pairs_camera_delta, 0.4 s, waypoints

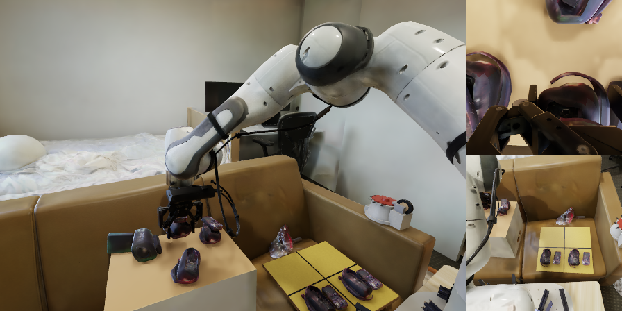R -171 256 739, -3 99 16, -86 6 -50, 72. Camera 776, 0 -96 -28

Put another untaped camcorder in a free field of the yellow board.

position x=+57 y=-51 z=+5 rotation rx=-0.6 ry=+0.0 rz=-1.4 grip=-40
